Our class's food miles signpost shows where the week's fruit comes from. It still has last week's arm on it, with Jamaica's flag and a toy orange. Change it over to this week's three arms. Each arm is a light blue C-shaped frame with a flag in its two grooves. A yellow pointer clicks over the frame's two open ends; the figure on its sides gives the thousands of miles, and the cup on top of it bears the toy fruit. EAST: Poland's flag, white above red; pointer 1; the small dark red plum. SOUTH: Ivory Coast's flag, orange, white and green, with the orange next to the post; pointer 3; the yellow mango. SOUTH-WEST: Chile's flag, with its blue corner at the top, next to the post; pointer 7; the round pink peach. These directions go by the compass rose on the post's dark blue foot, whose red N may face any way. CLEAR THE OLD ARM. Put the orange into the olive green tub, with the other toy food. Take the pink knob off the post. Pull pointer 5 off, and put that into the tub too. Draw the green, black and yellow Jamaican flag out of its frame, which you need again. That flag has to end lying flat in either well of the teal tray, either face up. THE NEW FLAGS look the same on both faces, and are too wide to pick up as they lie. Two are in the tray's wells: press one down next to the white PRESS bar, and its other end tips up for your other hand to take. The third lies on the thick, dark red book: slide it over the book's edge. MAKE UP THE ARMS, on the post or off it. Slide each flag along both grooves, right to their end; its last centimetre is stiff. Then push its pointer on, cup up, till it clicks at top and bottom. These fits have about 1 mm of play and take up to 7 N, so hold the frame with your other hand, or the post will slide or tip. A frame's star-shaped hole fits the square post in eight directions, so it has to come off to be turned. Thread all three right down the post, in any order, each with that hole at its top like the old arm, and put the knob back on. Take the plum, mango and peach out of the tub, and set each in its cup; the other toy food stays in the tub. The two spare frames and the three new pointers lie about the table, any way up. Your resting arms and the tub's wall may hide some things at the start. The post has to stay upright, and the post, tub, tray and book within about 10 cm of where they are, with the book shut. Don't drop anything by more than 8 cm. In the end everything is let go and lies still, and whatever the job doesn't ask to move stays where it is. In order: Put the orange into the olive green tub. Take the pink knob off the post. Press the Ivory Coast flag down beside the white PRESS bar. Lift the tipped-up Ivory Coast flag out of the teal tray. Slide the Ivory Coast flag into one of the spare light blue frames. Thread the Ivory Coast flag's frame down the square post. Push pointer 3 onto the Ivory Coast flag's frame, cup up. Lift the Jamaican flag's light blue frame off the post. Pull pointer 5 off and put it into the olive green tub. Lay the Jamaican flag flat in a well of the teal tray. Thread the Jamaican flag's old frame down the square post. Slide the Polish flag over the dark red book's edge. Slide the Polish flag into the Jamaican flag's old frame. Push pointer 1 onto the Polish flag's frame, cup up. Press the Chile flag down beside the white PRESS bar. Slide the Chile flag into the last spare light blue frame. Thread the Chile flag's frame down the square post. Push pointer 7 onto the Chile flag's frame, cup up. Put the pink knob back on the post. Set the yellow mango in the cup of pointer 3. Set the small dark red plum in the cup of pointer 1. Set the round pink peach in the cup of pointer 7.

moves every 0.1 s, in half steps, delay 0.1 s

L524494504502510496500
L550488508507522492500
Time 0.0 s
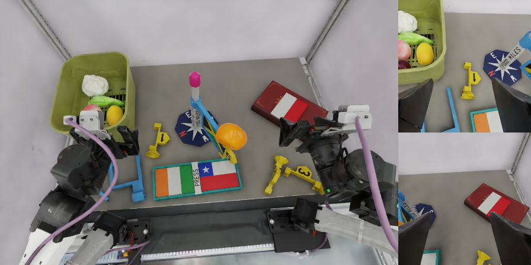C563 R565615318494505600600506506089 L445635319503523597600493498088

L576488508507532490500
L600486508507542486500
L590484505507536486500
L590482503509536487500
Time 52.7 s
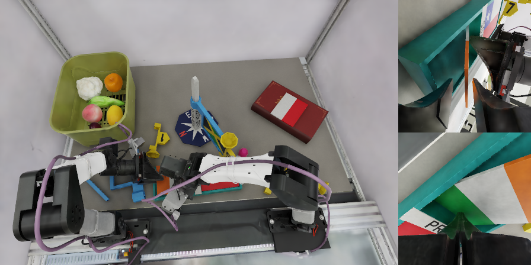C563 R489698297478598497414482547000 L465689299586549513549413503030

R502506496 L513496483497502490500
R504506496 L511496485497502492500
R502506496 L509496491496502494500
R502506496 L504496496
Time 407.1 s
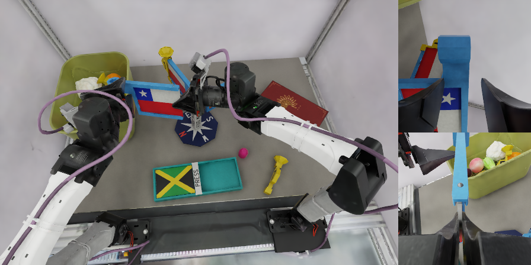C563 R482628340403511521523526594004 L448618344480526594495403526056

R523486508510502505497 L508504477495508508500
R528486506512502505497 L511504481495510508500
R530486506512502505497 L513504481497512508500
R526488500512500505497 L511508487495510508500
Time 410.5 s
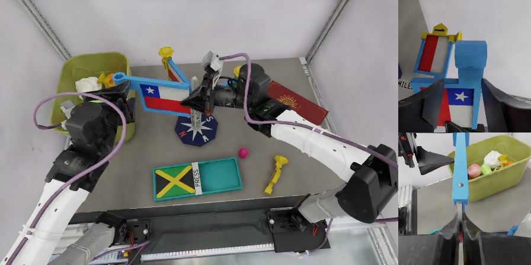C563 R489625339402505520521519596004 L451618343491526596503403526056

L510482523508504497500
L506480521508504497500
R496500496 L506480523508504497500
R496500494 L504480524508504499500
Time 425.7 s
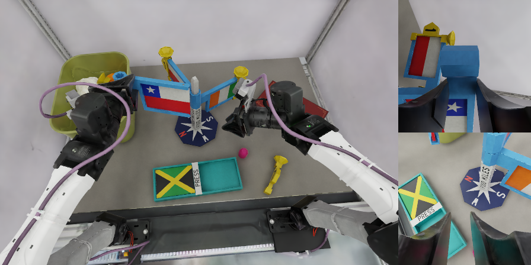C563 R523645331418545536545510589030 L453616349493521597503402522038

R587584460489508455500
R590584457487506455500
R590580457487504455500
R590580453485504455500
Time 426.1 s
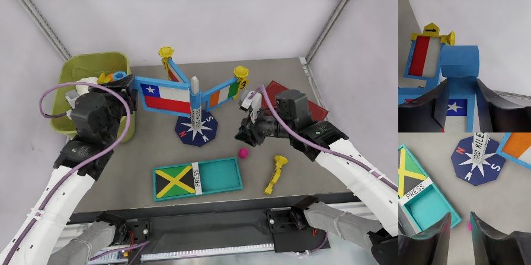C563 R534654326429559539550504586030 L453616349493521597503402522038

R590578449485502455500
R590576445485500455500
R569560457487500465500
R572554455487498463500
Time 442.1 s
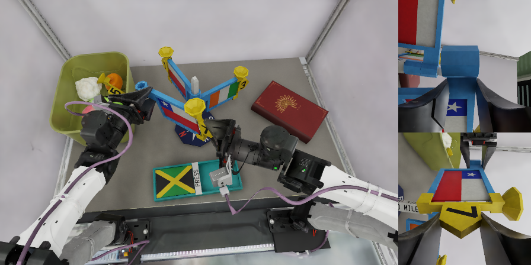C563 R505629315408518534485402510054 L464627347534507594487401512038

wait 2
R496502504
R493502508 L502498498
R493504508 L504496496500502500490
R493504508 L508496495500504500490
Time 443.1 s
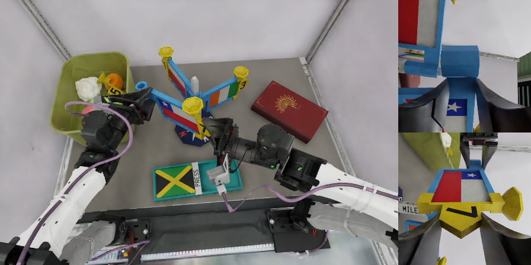C563 R504630316408518534485402510054 L464628347533507594487402512038

R494510506 L527486484504516496490
R494508504 L529486482504518496490
R494508504 L529484482504518496490
R494508504 L531486482504518496490
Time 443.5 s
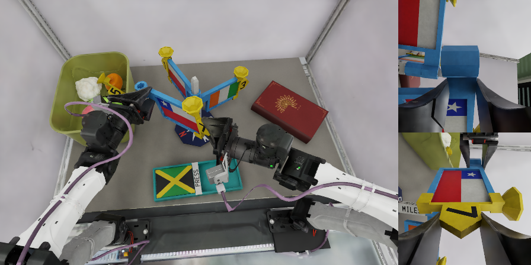C563 R504630317408518535485402510054 L463628347532507594487401512038

R494508504 L531486482504518496490
R494508502 L532486480504520496490
R494508500 L534486480504520496490
R494508500 L534486480504520496490
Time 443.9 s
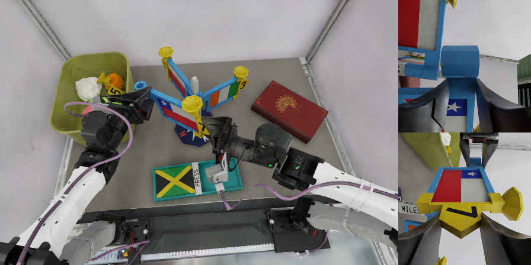C563 R503630318408518536485402510054 L463628348531507595488401512038

R494508500 L531486482502520496490
R494506500 L529488482502518496490
R494504498 L525490486502516498490
R496502496 L519492489502514498490
R496500496 L517492491502512498490
R498498496 L513494493502510498490
R498498494 L506496496502506500490
R498496494500496500490 L502498498500504500490
R498496494
R500496496 L502498498
R499496492
R498496494 L502498498
R498496494
R498496494
R498496494
R498496494
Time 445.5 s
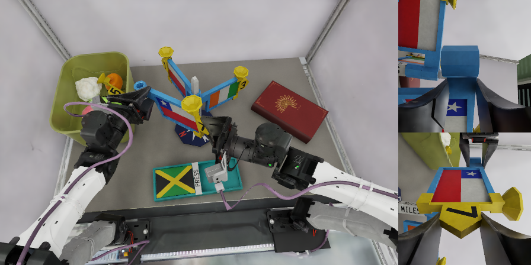C563 R503630318408518535485402510054 L463628348531507595487401512038

R500498496
hold
hold
hold
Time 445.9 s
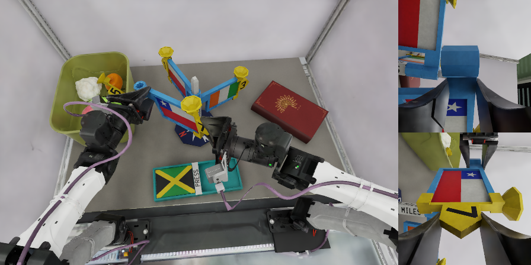C563 R503630317408518534485402510054 L463628348532507595487402512038

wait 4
R500502500 L508496497502504500490
R500504500 L517494493502508498490
R500506500498502500490 L523492488502512498490
R502508500 L531490484502516496490
R502510502 L533488482502518496490
R502512502 L538488481502518496490
R500512504 L536488481502518496490
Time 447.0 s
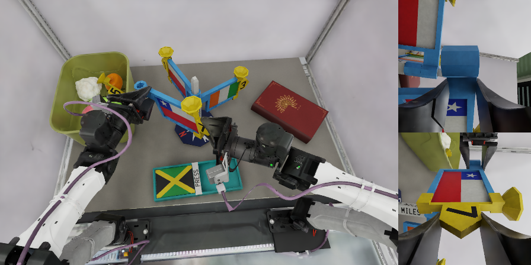C563 R503629317407517533485402510054 L463627347533507594487401511038

R500514506 L535490483502518496490
R500514506 L535492483502518496490
R499514508 L533492482502518496490
R497514508 L533490482502518496490
R497514508 L535492483502518496490
R497514508 L533492482502516496490
R497514510 L533492482502516496490
R495514510 L531492482502516496490
R495514510 L531492484502516498490
R495512508 L525494488502512498490
R497510508 L519496491502510498490
R498508506 L517498493500508500490
R498506506 L512500495500504500490
R500504504500502500490 L506502498500502500490
R500502504 L502504502500500502490
R500504504 L502504502
R500502504 L502504502
R500502504 L502504502
R500502504 L502504500
R500502504 L502504500
R500504504 L502504502
R500502504 L502502500
R500502504 L502502500
hold
R500504504
R500502502
R500502502
hold
R498504504 L510500495500504500490
R498508506 L517496491502508498490
R498510506498502500490 L525494486502512498490
R498510506 L534490480502518496490
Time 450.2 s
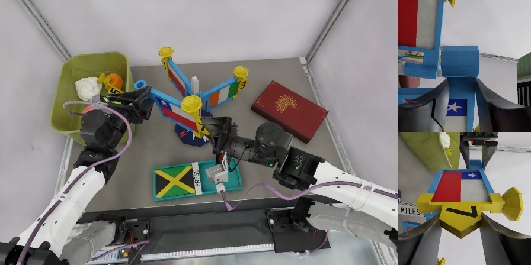C563 R503630317408518534485402510054 L463627348533507594488401511038

R500510504496502498490 L534490478502518494490
R500512504 L536488477502520494490
R498512504 L536488477502520496490
R498512504 L536488477502520496490
R498512504 L536488477502520494490
R498510504 L536488477502520494490
R498510506 L536488477502520496490
R498508506 L536488477502520496490
R498506506 L536488477502520496490
R496504504 L536488477502520496490
R496504504 L536488477502520494490
R496504506 L534488476502520496490
R498502506 L527490482502516496490
R498500504500500502490 L521494486502512496490
R498498502 L515496489500510498490
R500496502 L511498493500506498490
R498496500 L506498494
R498496500 L502500496500502500490
R498496500 L498502500500500500490
R498496498 L494504502500498500490
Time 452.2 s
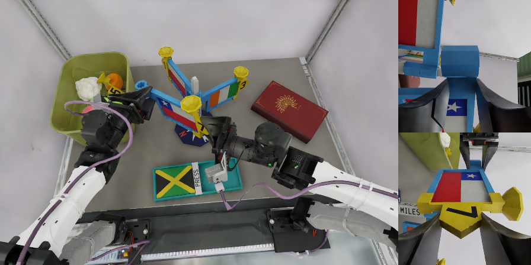C563 R503630318408517534485402510054 L464627348533507594488401511038

L494504502
L494504502
L494504502
L496502502
L496504502
L496502502
L496502502
L494502502
L494502502
L494502502
L496502502
L494502502
L494502502
R498496498500498502517 L494502500
R498496498500498502517 L496502500
R498496498500498502516 L496502500
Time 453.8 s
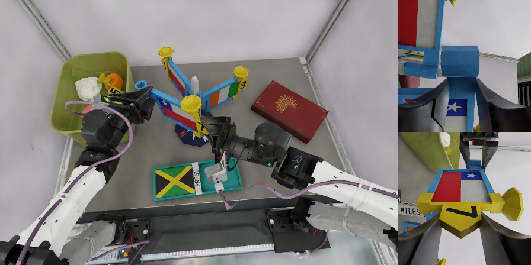C563 R503630318408517535485402510061 L464627347534507594488401512038

L486502505500494500490
L486502505500494500490
L486502505500494500490
L486502505500494500490
R515508489496498496500 L485502507500492500490
R527516482493498491500 L483502507500490500490
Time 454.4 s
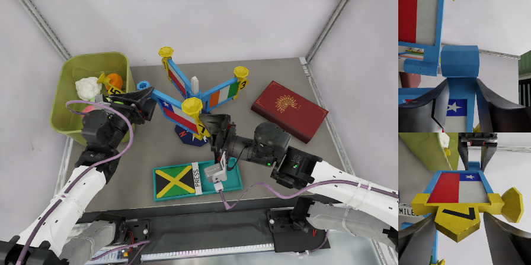C563 R502629318407517534486401509069 L465627347535507593488401512038

R550510474492498493500 L471502516500480504490
R569508469492500493500 L458502527500468506490
R567500463496498498500 L478480530505466508490
R555490456500496502500 L500458532509466511490
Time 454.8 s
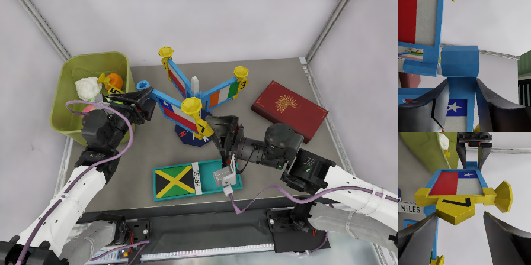C563 R510625313406514532488401509070 L464627348532507595489401511038

R540494455500492502500 L522436532513470509490
R526518468496494494500 L537424521514476505490
R518532479497498490500 L539426511512478501490
R513534487497500488500 L542436503508480499490
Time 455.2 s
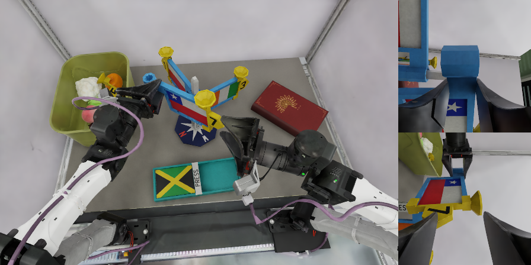C563 R515616308404504529496400503070 L474619349529501596492400503038

R511536493497500488500 L524458506504480498490
R514528497501504490500 L523460510504476496490
R520514500507506492500 L529458510504472496490
R526508504511510493500 L541450509506472494490
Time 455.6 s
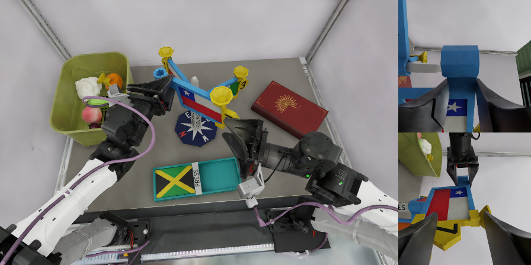C563 R517614306404503529497400501070 L483615348527499596492400501038

R535498515512516495500 L549446516506468496490
R542492523514522495500 L544450527506460498490
R548488532514526495500 L541454537504456498490
R552486532512526497500 L535472537502454500490
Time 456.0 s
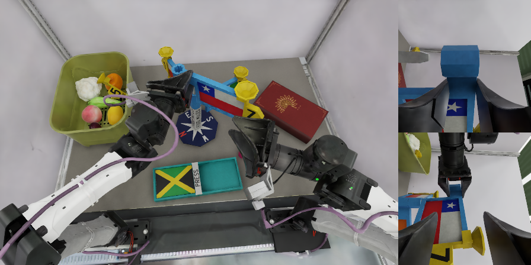C563 R522609306405496532501400492070 L498611349522498598495400499038

R546488528510524497500 L522484534502456502490
R540492523508522497500 L508490529502458502490
R533498517506518496500 L498488522502462500490
R527504518502516494500 L491486519502466498490
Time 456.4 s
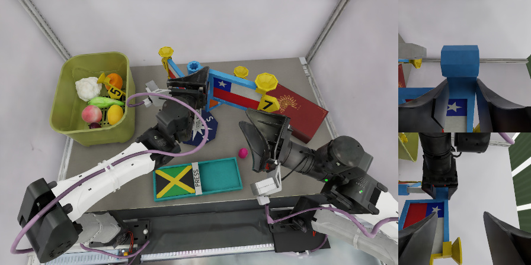C563 R526604308408491538503401485070 L506614353510500600500400500038

R525506518500516494500 L485484517502470498490
R523508518500516494500 L483484517502474498490
R521512516498514494500 L483486517502476498490
R521514516498514494500 L485488513502478498490
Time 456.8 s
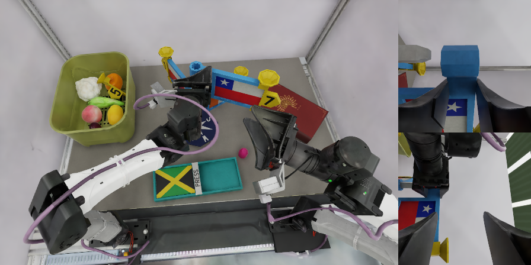C563 R528602308409489540504402482070 L507615355502501600503400501038

R519516517498514494500 L489490511500480498490
R519516517498514494500 L489490511500482498490
R517516517496512494500 L487486511502482496490
R515518515496512494500 L485486507502484496490
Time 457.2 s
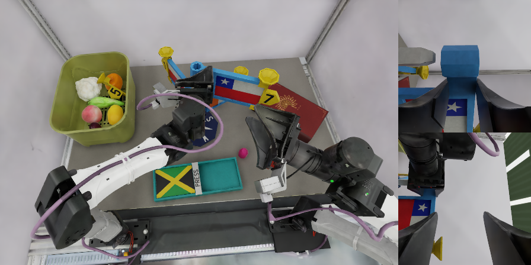C563 R530602309410488542504402482070 L507617357499502600504400502038

R513518513496510494500 L486484505502486496490
R509518511496510494500 L486480503502486494490
R509518511496510494500 L486478503502488494490
R509518513497510492500 L486478503502488494490
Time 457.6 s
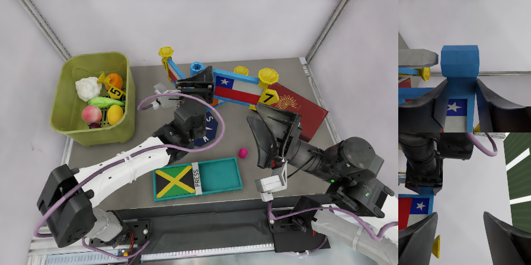C563 R530602309411488543504402481070 L507617357497502600504400502038

R509518511496508494500 L488482501502490496490
R505516508496506494500 L490490501500492498490
R504510504 L494500500
R502506502
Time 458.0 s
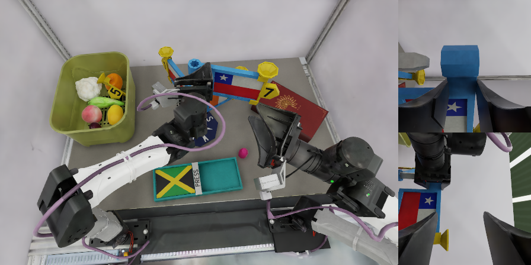C563 R531603310412491546501402482070 L506614357493500600502400501038

L500504500
L502506500
R498496498 L504506500
R498496498 L504504500
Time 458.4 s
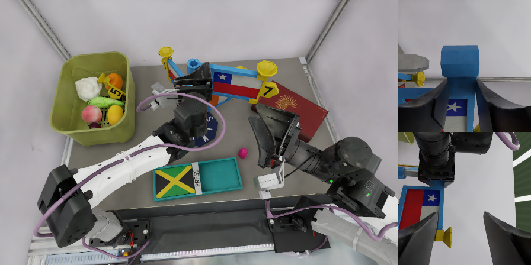C563 R531604311412493547499401483070 L505614357492501600502400501038

R498496498 L502504500
R500496498
R498496498
R500496500
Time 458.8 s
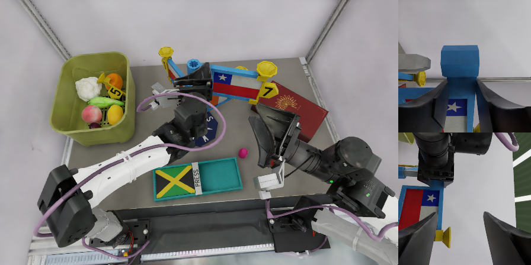C563 R531604311412493547499401483070 L505615357492501600503400501038

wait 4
L500504500
L502506500502500498490
L502510500
L502514498
L502520498
L500526498
L500536498
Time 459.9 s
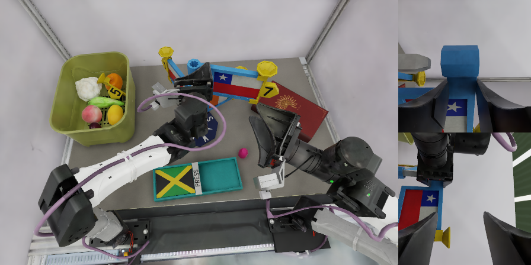C563 R531604311412492547500401483070 L505615358492501600502400501038

L500542498
L500538498
L498534498
L498530496
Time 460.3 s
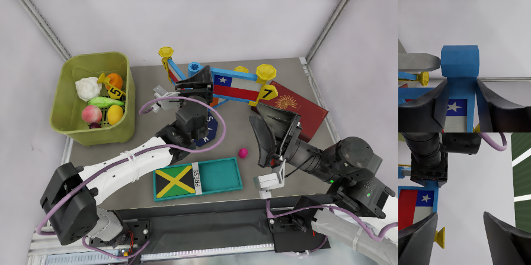C563 R531604311412492547500401483070 L506618358492501600502400501038

L498534496
L498534498
L498530498
L498522498
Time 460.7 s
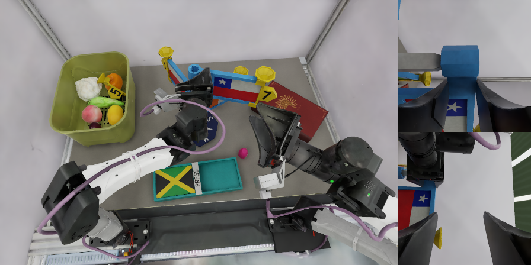C563 R531604310412492547500401483070 L506620358492501600502400501038

L496518496
L496518496
L496518496
L498516498
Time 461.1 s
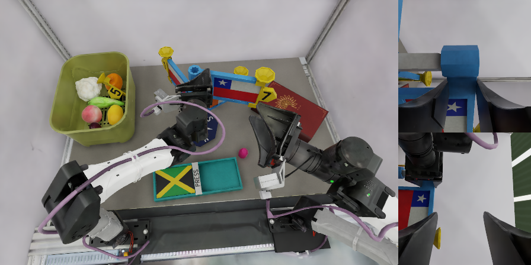C563 R531604310412492547500401483070 L506621358492500600502400501038

L498508498
L500506500
L500504500
hold
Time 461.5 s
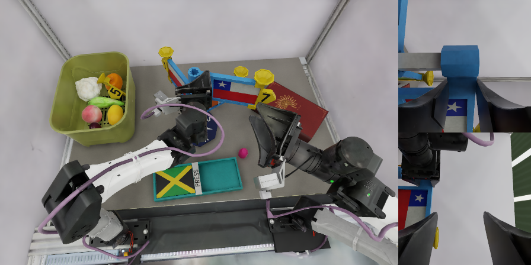C563 R531604310412492547500401483070 L505622357492500600501400500038

hold
L500508500
L500514500
L500520500
L500524502
L500520502
